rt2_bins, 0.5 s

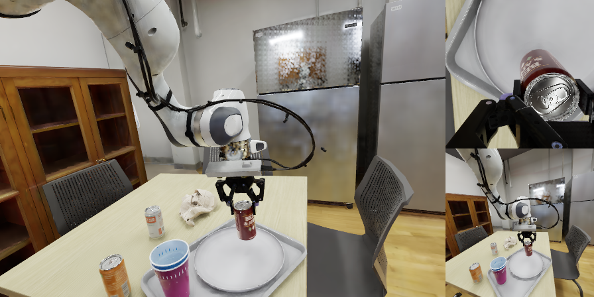R 559 -192 141, 0 -3 -100, -8 100 -3, 59. Camera -20 -358 490, 91 33 -25, 31 -94 -11

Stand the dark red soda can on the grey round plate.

0 128 123 107 127 128 129 198
